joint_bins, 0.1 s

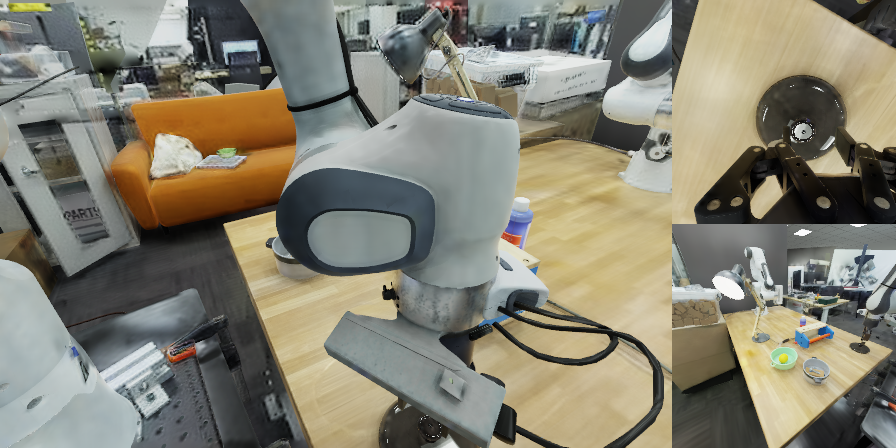R joints -13 14 -11 -154 10 168 -54, 359 -183 63, -1 -2 -100, -33 94 -1, 50. Camera 161 -336 451, 45 75 -49, 84 -53 -5

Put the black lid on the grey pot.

128 128 128 128 128 128 128 145
